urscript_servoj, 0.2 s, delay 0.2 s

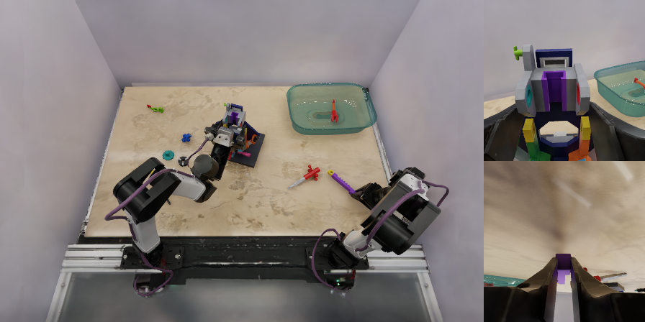R joints -45 84 43 -48 -15 92, 213 -405 35, 19 17 -97, -68 73 0, 16. L joints -43 105 38 87 -21 10, 392 39 219, 90 -32 31, -33 -94 -2, 71. Camera -155 12 954, 48 0 -87, 0 -100 0
servoj([-0.7910, 1.4645, 0.7448, -0.8311, -0.2677, 1.6031]) # right
rq_move(207) # right
servoj([-0.7452, 1.8262, 0.6652, 1.5180, -0.3751, 0.1693]) # left
rq_move(45) # left

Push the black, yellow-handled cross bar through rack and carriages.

servoj([-0.7910, 1.4617, 0.7494, -0.8408, -0.2677, 1.6031]) # right
rq_move(255) # right
servoj([-0.7486, 1.8224, 0.6578, 1.5107, -0.3787, 0.1712]) # left
rq_move(47) # left
